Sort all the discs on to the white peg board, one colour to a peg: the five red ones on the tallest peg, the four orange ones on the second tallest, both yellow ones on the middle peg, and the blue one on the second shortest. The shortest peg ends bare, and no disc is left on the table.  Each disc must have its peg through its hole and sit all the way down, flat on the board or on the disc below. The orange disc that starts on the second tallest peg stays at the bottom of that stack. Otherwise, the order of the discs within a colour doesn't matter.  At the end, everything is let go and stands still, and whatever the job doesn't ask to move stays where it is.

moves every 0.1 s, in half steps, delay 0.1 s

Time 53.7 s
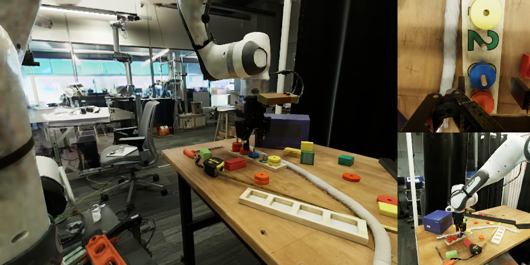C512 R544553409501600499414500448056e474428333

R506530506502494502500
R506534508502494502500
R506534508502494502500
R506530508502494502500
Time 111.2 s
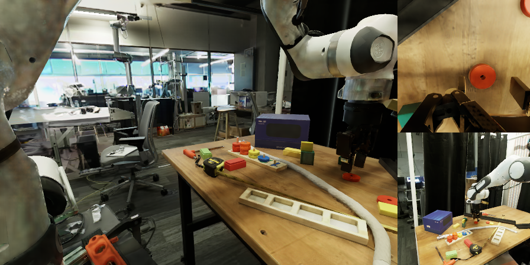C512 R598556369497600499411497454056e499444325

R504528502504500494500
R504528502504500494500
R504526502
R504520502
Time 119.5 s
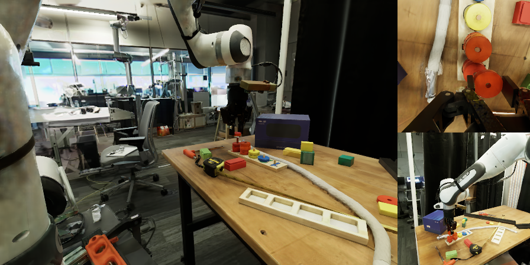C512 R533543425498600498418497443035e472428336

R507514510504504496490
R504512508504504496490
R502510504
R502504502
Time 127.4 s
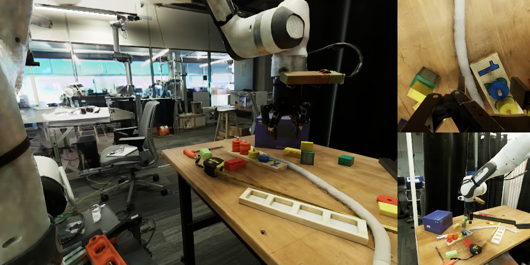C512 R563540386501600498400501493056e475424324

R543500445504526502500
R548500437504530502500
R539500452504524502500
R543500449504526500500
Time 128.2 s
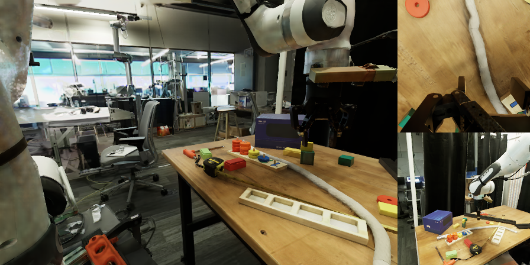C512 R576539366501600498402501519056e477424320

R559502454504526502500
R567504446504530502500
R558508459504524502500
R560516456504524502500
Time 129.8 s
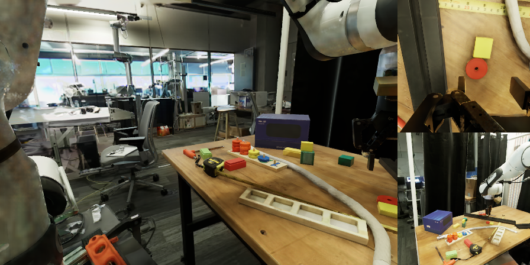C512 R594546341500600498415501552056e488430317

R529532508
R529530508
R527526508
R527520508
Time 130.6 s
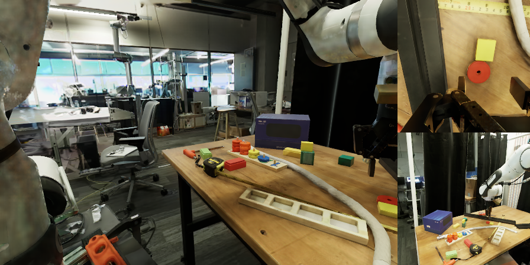C512 R595549341499600499415500553056e490432317

R520514507
R516512507
R508506506
R502500506
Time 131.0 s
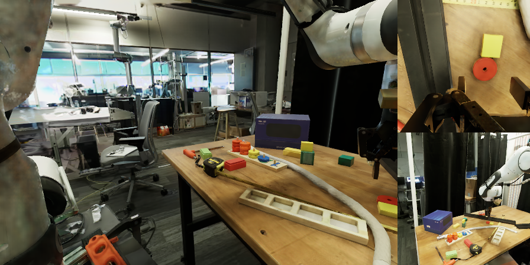C512 R597551341500600499416500554056e492433318

R498496504
R496496502
R496496500
R496496498
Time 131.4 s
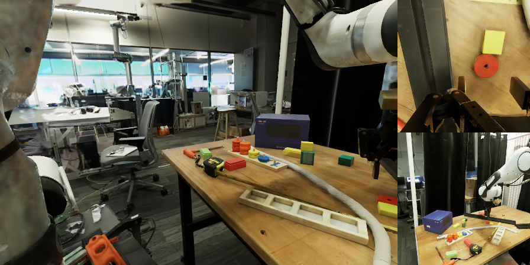C512 R598551342500600500416500554056e492434318

R496496498
R496496498
R496498498
R496498498
R496498498
R496498498
R496498498
R494498498
R494498498
R494498498
R494498498
R494500498
R494500498
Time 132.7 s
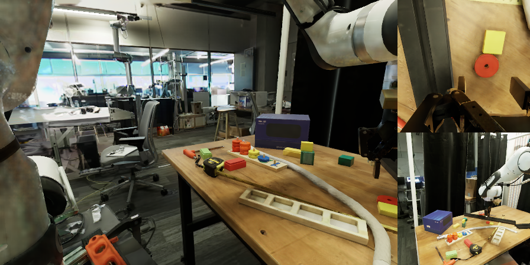C512 R598550342501600500416500554056e492434318

R496500500
R496500500
hold
R494512498
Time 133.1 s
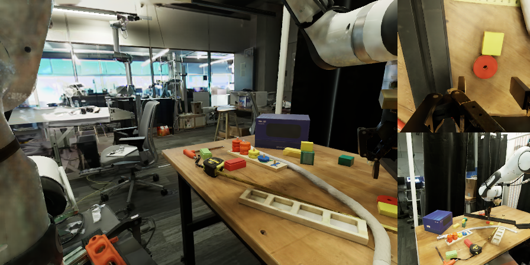C512 R597550342500600500416500554056e492433317

R492522496
R492534496
R496540496
R502540498
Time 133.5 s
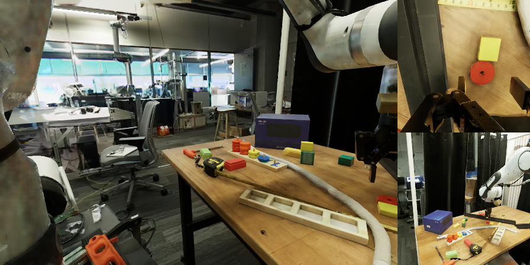C512 R595553341499600500416499554056e492433317

R506538500
R510536501
R514534501
R516534501
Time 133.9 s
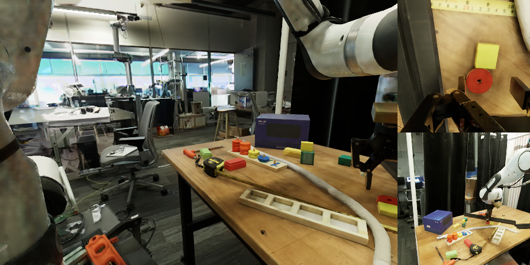C512 R593557340499600500416499554056e492434318

R518534501
R518534503
R518528503
R518524503
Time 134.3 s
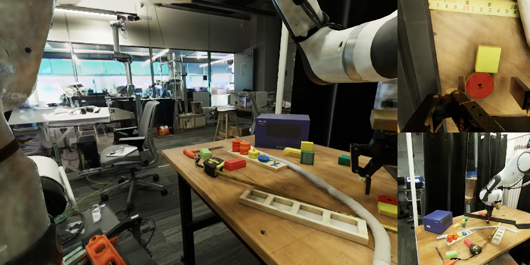C512 R593559340499600500416499554056e493434318

R518518503
R518516503
R518514503
R518514503
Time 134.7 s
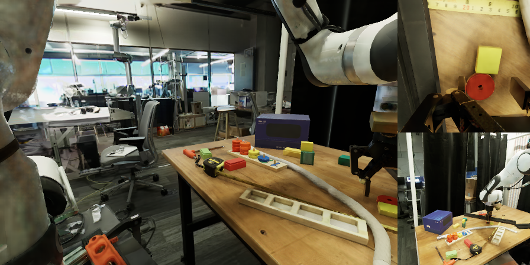C512 R593560340499600500416499554056e493435318

R516514503
R514510501
R512506501
R510500503
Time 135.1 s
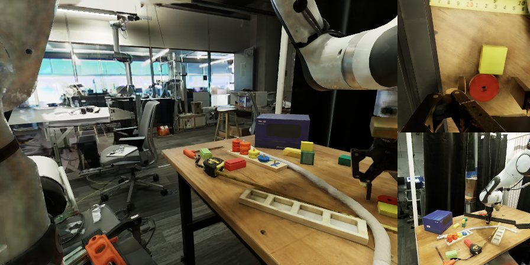C512 R594562340500600500416500554056e494436318

R508498504
R504496502
hold
hold
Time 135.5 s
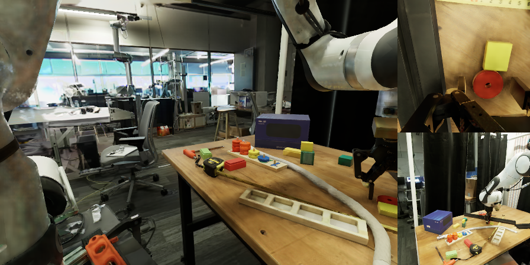C512 R596562341501600500416501554056e495436318

R496500498
R496500498
R496500498
R496500498
R496500500
R496500500
R496500500
R496500500
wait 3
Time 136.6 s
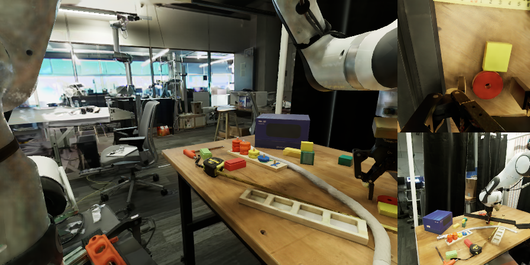C512 R595562341500600500416500554056e495437318

hold
R500498500500500500460
R500498500500500500460
R500498500500500500460
R500498500500500500460
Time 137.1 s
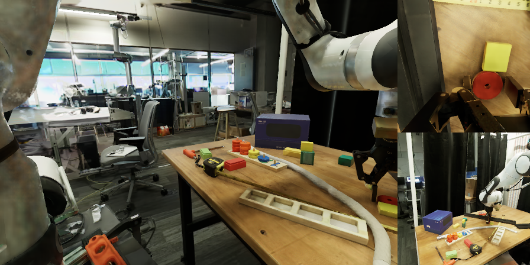C512 R595562341500600500416500554036e495437318

R500498500500500500464
R500498500500500500464
R500498500500500500464
hold
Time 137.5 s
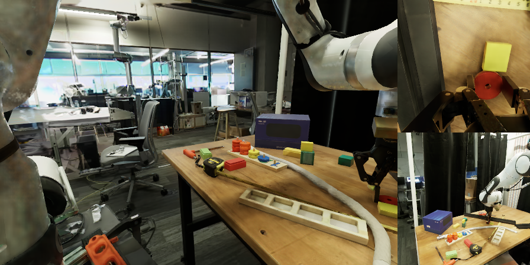C512 R596562341500600500416500553035e494436318

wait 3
R496486498
R492472496
R490448499
R490428499
R481400511500494500490
R473382522498490498490
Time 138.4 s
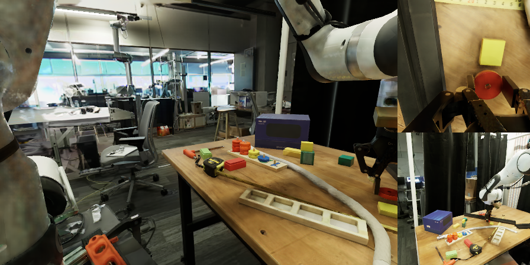C512 R595556341500600501415499553035e492434318

R458396541498482498490
R447416555496476498490
R438442562496472498490
R446470541494478498490
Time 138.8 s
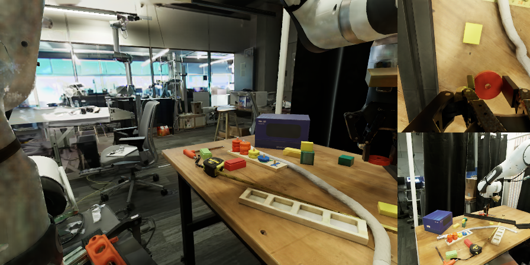C512 R591539350500600502411499545035e485428317

R444488539494476498490
R440496542496474498490
R433498552496470498490
R444496539496476498490
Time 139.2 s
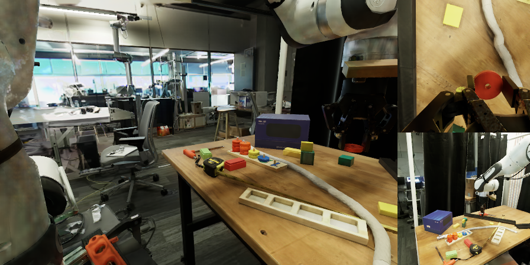C512 R584538359499600502406498534035e482426318

R444496543496474496490
R443496545496472496490
R437498554496470496490
R448500539496476496490
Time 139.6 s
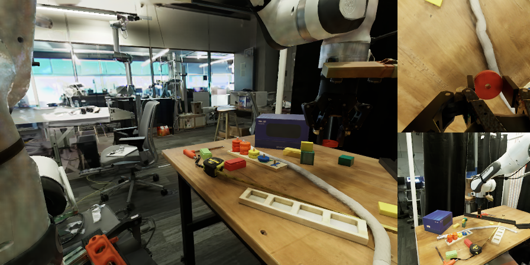C512 R578537368498600502403498523035e479425319

R446500543498476494490
R447500545498474494490
R441500554498470494490
R454500541498476494490
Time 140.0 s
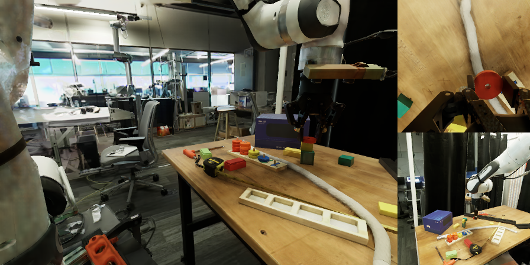C512 R570537377497600501401497510035e477424321

R453500545498474494490
R453500547498472492490
R445500555498470492490
R456500541498476492490
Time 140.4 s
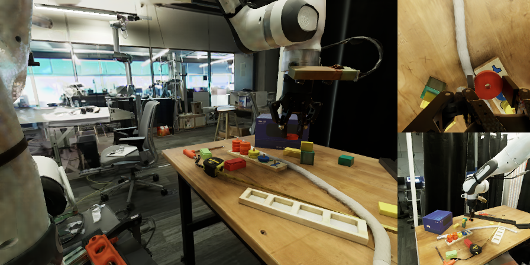C512 R562537388497600501400497495035e475424323

R455500545498476494490
R455502547500472494490
R449502557500470494490
R458502543500476494490
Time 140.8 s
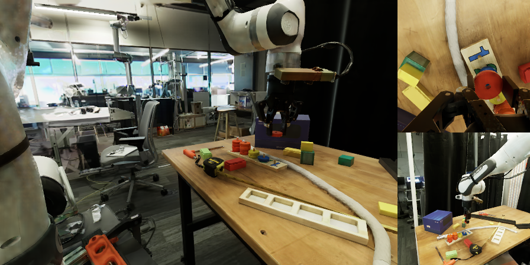C512 R556537396497600501401497485035e473423324

R459502547498476492490
R457502551498472492490
R453504561498468492490
R465504550500476494490
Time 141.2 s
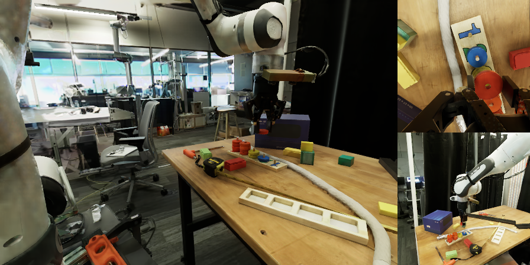C512 R547537405497600500405498470035e472423327

R465506554500476494490
R467508560500474494490
R466512566500470494490
R473514560500476494490
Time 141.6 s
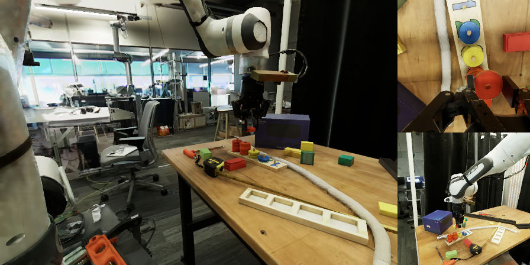C512 R541536412498600501408498460035e470424328

R479522553500478494490
R487526545500482494490
R490528541500484496490
R494528538500486494490
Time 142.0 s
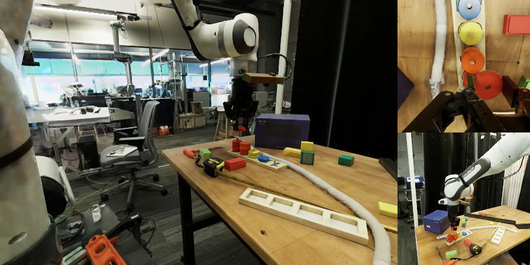C512 R534538420498600500413498450035e470425331

R496526536500486494490
R500522532500488494490
R504524526502492494490
R509526519502494494490
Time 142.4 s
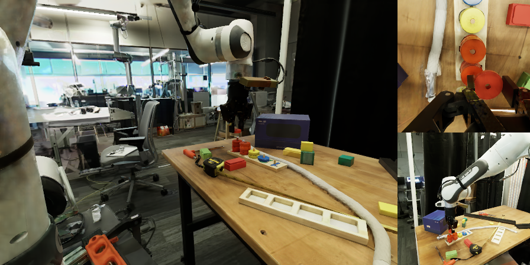C512 R532540423497600500416498446035e471426333

R511528515502496494490
R513530515502496494490
R513528515502496494490
R513522515502498494490
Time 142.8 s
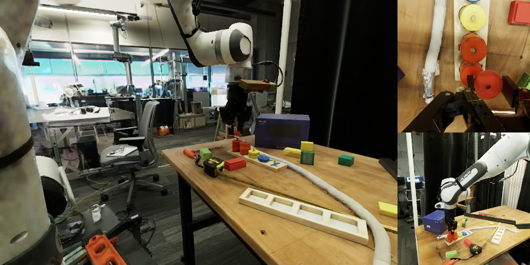C512 R532543423497600499417497445035e472427334

R513516515504498492490
R513512515504498492490
R513510515504498492490
R511510513502498492490
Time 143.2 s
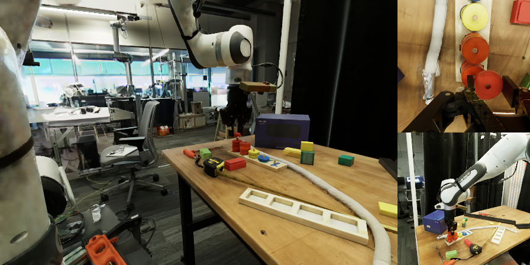C512 R532543424497600499417497445035e472428335

R507510510
R504508506
R504504504
hold
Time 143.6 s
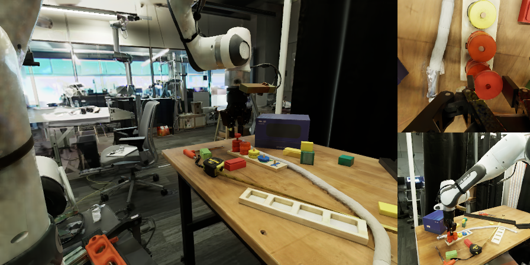C512 R533545426500600500418500443035e473428335

hold
hold
hold
hold
